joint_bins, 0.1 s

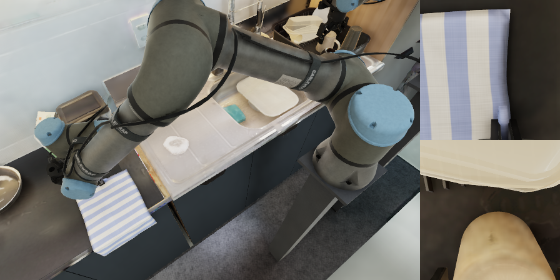R joints -86 -127 -120 -25 91 14, 515 -352 86, 0 -1 -100, -18 -98 1, 88. L joints -29 -155 -68 -48 90 -28, 492 861 11, 0 0 -100, 100 -2 0, 9. Camera -98 713 800, 52 -29 -80, -56 -83 -6

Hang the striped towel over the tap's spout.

128 128 128 128 128 128 255 128 128 128 128 128 128 1
